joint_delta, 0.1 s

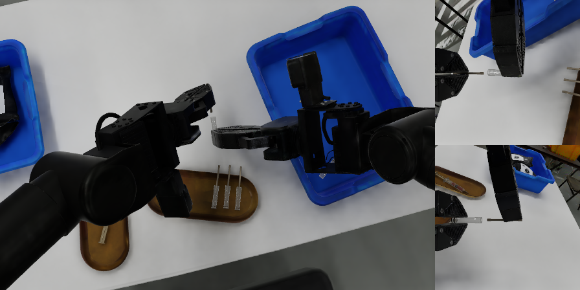R joints -36 -37 71 -70 -92 20 10, 439 -58 106, 33 70 -63, 22 -71 -67, 8. L joints -55 21 -91 -68 -75 -11 -19, 510 -50 140, 46 -50 -74, 26 87 -43, 3. Camera 255 -4 1021, 18 -5 -98, -25 -97 0

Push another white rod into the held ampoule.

R500500500500500500500492 L501502500494499503498497
